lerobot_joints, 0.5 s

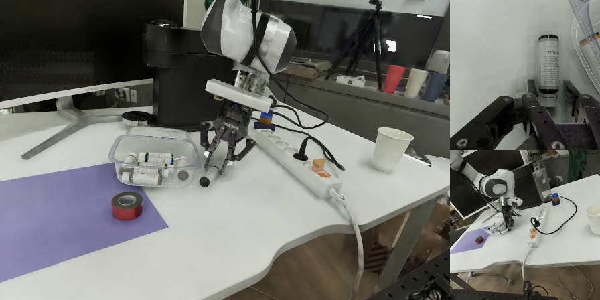R joints -12 41 3 -110 28 133 15, 549 -24 22, -16 39 -91, 75 64 14, 36. Camera 54 282 335, 76 -50 -42, -50 -86 12
{"j1.pos": -11.5, "j2.pos": 41.3, "j3.pos": 2.5, "j4.pos": -109.6, "j5.pos": 28.0, "j6.pos": 133.3, "j7.pos": 15.2, "grip.pos": 40}

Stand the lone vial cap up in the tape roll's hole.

{"j1.pos": -11.5, "j2.pos": 41.5, "j3.pos": 2.6, "j4.pos": -109.6, "j5.pos": 28.0, "j6.pos": 133.8, "j7.pos": 15.2, "grip.pos": 37}
